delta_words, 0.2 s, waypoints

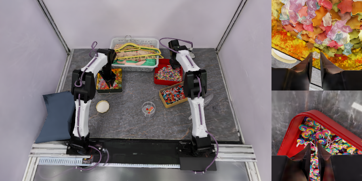R 228 951 730, 31 89 35, 38 22 -90, 12. L -209 937 584, -16 98 -6, 81 17 57, 14. Camera 989, -4 87 50, 100 4 0

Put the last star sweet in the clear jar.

R right 2 down 6 near 4 tipnear 1 cw 1 open 1 L right 2 down 1 tipaway 0 close 14
